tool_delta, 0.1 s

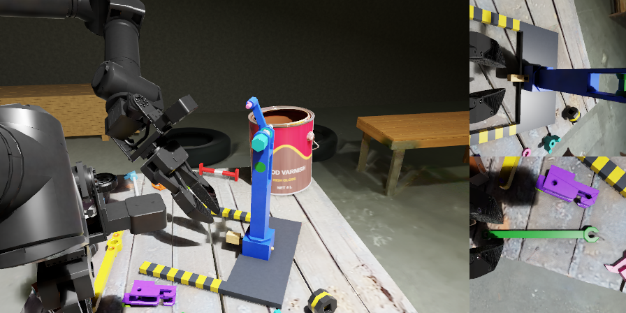R -204 446 334, 2 100 0, 41 0 -91, 29. L -44 390 581, 66 71 -23, -30 -3 -95, 30. Camera 467, 0 41 91, 100 0 0

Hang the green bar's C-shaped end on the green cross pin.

R500500503500500500501 L500500500500500500501
